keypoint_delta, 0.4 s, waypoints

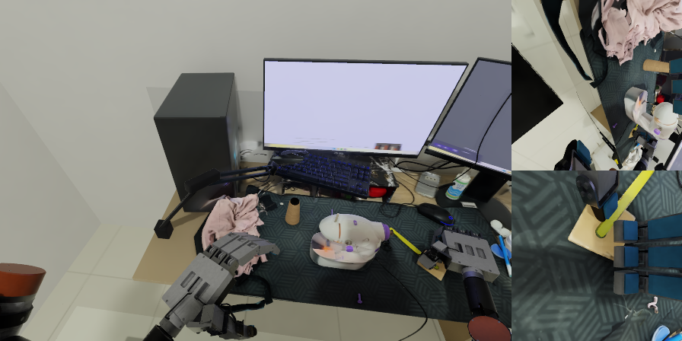R 548 735 393, 1 100 0, -84 1 -54, 7, tips -98 -73 130, -83 -87 117, -58 -102 112, -34 -119 109. L -22 589 216, 42 91 0, 10 -5 99, 145, tips -105 36 147, -158 206 126, -127 222 126, -95 235 127. Base. Camera 744, -1 66 75, 100 1 0

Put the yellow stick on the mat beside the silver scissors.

R497500505506500503499501497t500500500i500500500m500500500r500500500 L500500500499500496500500505t500500500m500500500r500500500 B500500500
